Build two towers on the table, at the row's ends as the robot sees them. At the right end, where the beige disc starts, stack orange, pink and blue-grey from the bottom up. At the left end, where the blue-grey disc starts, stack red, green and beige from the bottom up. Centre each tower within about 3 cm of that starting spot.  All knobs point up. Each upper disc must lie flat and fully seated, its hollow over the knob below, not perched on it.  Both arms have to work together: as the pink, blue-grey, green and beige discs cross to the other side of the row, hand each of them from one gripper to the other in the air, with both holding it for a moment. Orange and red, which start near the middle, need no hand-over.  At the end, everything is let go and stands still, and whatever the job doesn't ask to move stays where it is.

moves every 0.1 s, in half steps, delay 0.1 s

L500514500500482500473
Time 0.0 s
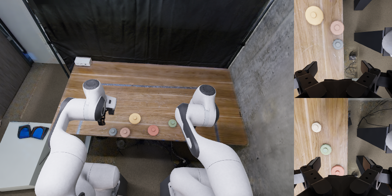C559 R572734351500600499495499400085e566648233 L447735355498600498494498400085e441648238

L500528502500466500473
L502560504500450500477
L506592504500444500485
L508628503500440498494
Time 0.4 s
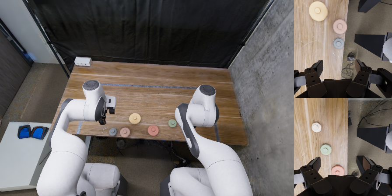C559 R572734351500600499495499400085e566648233 L446738356498600499510499400061e443648240

L508652503500440498500
L508664501498438498500
L508668501498438498500
L508660503498438498500
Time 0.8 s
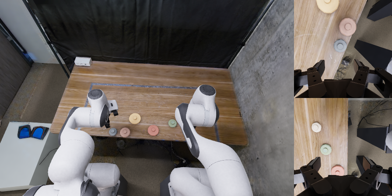C559 R572734351500600499495499400085e566648233 L446757357498600500538501408058e446644249

L508652503498438498500
L508638505498438498500
L510626505498438498500
L510612503498438498500
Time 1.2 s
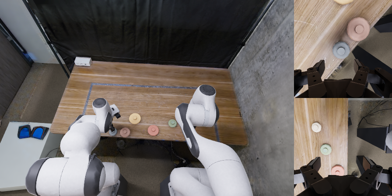C559 R572734351500600499495499400085e566648233 L446778358498600500564501423058e447640267

L510602503498438496500
L508588501498444496500
L508576499498450498500
L508560501498468498500
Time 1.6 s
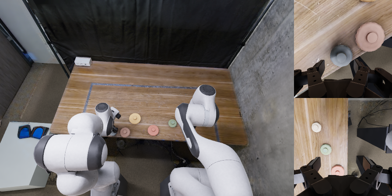C559 R572734351500600499495499400085e566648233 L447791358499600499584500445058e446640284

L508548503500482500500
L506532506500490500500
L506522506
L506514506
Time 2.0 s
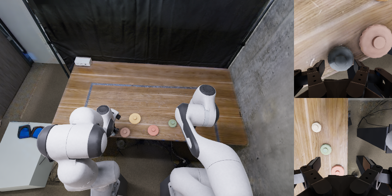C559 R572734351500600499495499400085e566648233 L447797358500600499589500454058e445642293

L506510506
L506508504
L504508502
L504508502
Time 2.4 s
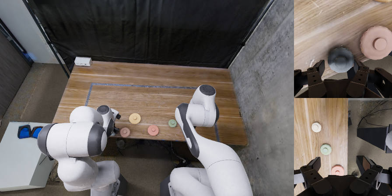C559 R572734351500600499495499400085e566648233 L447798358499600499589500455058e444642294

L502506500
hold
hold
hold
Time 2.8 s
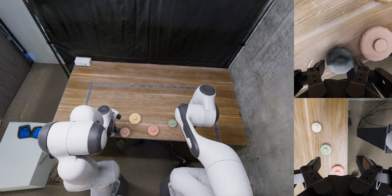C559 R572734351500600499495499400085e566648233 L447799359500600499589500455058e444642295

hold
hold
L500498500500502500460
L500498500500502500460
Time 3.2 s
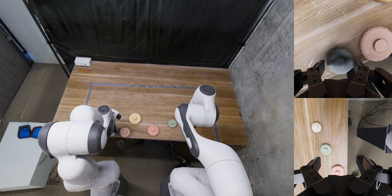C559 R572734351500600499495499400085e566648233 L447799359500600499589500455056e444642296

L500498500500502500460
L500498500500500500460
L500498500500500500463
L500498500500500500472
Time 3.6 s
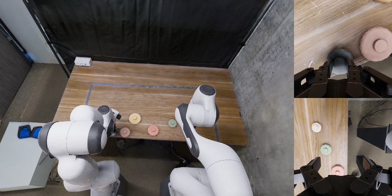C559 R572734351500600499495499400085e566648233 L448799359500600499589500455027e444642295

L500498500500500500475
L500498500500500500475
L500498500500500500475
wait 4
L500484500
L500472500
L510444499
L522420497
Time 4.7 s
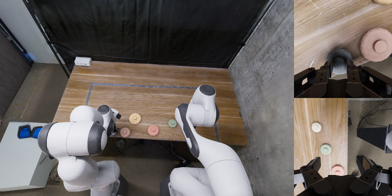C559 R572734351500600499495499400085e566648233 L447797359500600499590500455025e445642293

L564424498
L600438497
L626462496
L634482493
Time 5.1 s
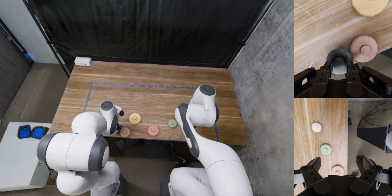C559 R572734351500600499495499400085e566648233 L456788361499600500589501454025e448640283

L628494496
L618500498496496498490
L608504501494496496490
L604508501494496496490
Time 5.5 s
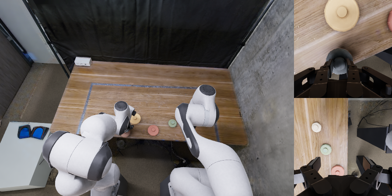C559 R572734351500600499495499400085e566648233 L475786361499600502588502453025e452640281

L596512502494496498490
L590516502494496498490
L574528501494496500490
L562540502494498500490
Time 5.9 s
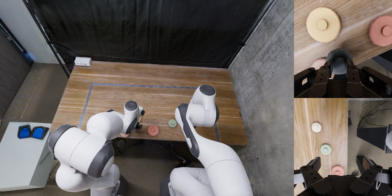C559 R572734351500600499495499400085e566648233 L489786361500600502589501454025e453641286

L542552501494498500490
L528560502494498498490
L518558501
L510556503
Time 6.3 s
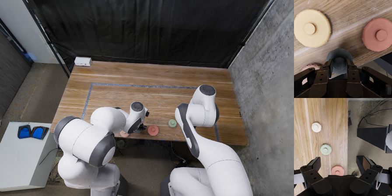C559 R572734351500600499495499400085e566648233 L494791361499600500588501453025e454643294

L504546506
L504540506
L504528504
L506518504
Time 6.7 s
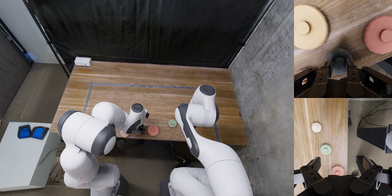C559 R572734351500600499495499400085e566648233 L495797361499600499589500454025e453645302

L506512504
L504508504
L504508502
L502508502
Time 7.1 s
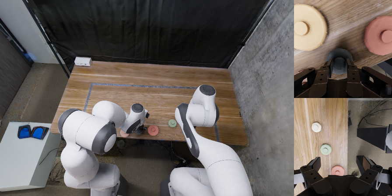C559 R572734351500600499495499400085e566648233 L495798361500600498589500454025e453645304

L502508502
L502506502
L502504502
hold
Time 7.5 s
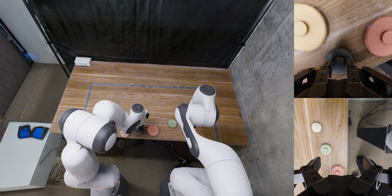C559 R572734351500600499495499400085e566648233 L495799361500600498589500454025e453646304

hold
hold
L500500500502500500519
L500500500502500500519
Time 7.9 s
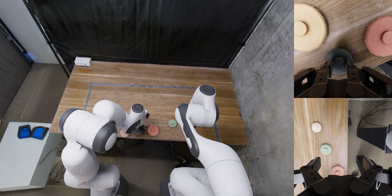C559 R572734351500600499495499400085e566648233 L495799361500600498589500455025e453646305

L500500500500500500519
L500500498500500500511
hold
hold
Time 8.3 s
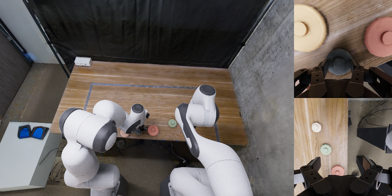C559 R572734351500600499495499400085e566648233 L496799362500600499589500455044e453646305

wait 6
L498486498
L498472498500504500500
L518452499500510500500
L536434500500516500500
L564442498500520502500
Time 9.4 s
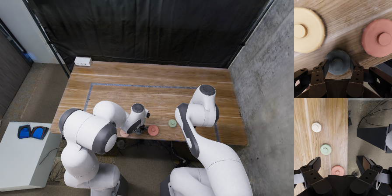C559 R572734351500600499495499400085e566648233 L498797362501600499588499453044e454645303

L588458498498522502500
L600478497498522502515
L602494497496522502515
L590512498494520502511
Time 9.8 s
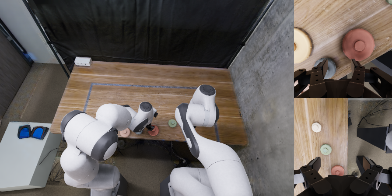C559 R572734351500600499495499400085e566648233 L510790362501600501583500444051e456645300

L580526501494520502500
L554540504494518502500
L532550506494514504500
L512548507494508504500
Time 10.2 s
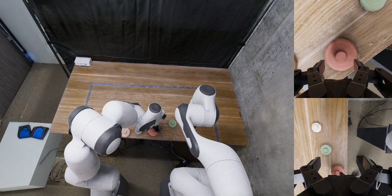C559 R572734351500600499495499400085e566648233 L522793361501600501576500435058e459647306

L505542508496504502500
L503526510
L505514510
L505504510
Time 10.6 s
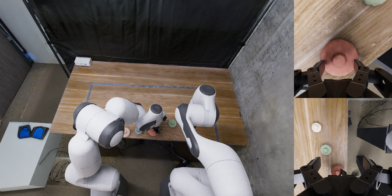C559 R572734351500600499495499400085e566648233 L522799361499600499575499433058e460651312

L505500510
L505498508
L505500508
L502500506
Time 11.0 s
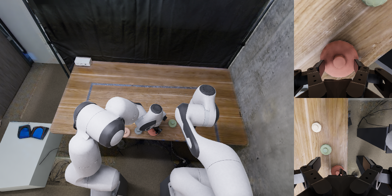C559 R572734351500600499495499400085e566648233 L523799361500600499574499433058e460651313

L502502504
hold
hold
hold
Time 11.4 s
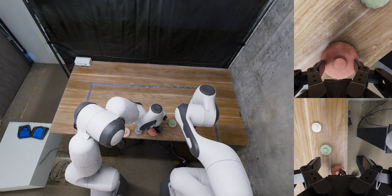C559 R572734351500600499495499400085e566648233 L523799362500600499574500433058e461651313

hold
hold
hold
L498498500500500500460
L498498500500500500460
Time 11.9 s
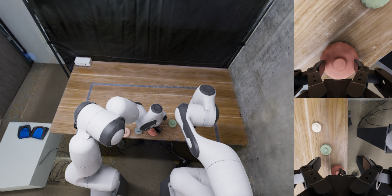C559 R572734351500600499495499400085e566648233 L523799362500600499574500433056e461651313

L498498500500500500460
L498498500500500500460
L498498500500500500463
L498498500500500500472
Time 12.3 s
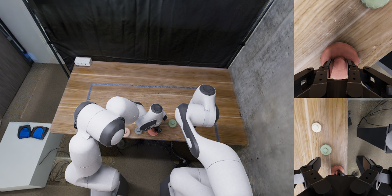C559 R572734351500600499495499400085e566648233 L523799362500600499574500433027e461651313

L498498500500500500475
L498498500500500500475
L498498500500500500475
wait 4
L498486500
L498472500
L492446499
L484420495
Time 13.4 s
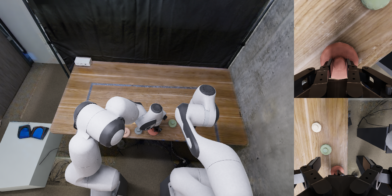C559 R572734351500600499495499400085e566648233 L523798362500600499575499434026e460651312

L439422492500506502490
L397434489500510504490
R498512504500516500473 L357458485500510504490
R495524510500530500473 L336478481500510504490
